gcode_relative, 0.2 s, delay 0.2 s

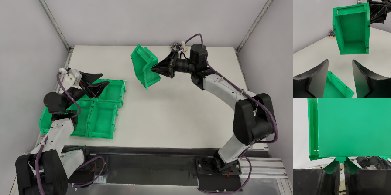R 359 -2 275, 27 95 -14, -10 -11 -99, 9. L 299 212 274, 65 -74 18, -75 -66 -3, 46. Camera -115 16 851, 49 2 -87, 2 -100 -1

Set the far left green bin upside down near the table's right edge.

T1 G91 G1 X16.7 Y-46.8 Z-20.7 A-10.3 B-4.2 C-3.1 S0.0
T2 G91 G1 X11.5 Y23.5 Z-13.6 A3.2 B6.9 C3.5 S45.8
